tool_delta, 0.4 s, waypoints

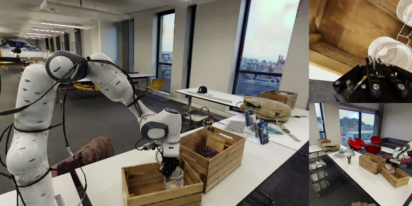R 81 566 716, 0 100 0, 71 0 70, 10. Camera 705, 1 26 97, 100 -3 0

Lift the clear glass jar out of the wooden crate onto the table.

R526495389501500495490
